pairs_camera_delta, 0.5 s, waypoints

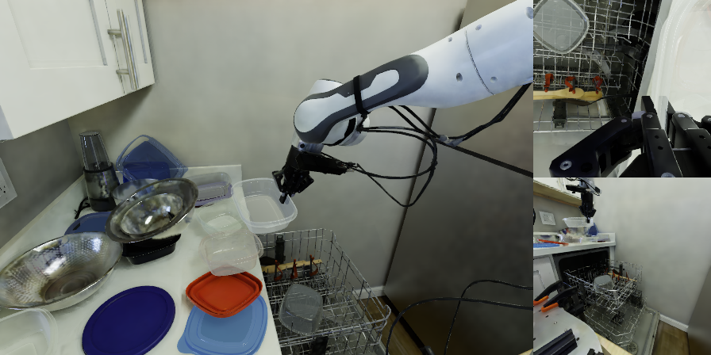R 55 64 767, -29 86 42, -89 -9 -44, 10. Camera 551, 2 -91 -42

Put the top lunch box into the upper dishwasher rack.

position x=+92 y=+41 z=+94 rotation rx=-5.9 ry=+1.3 rz=-3.5 grip=-9
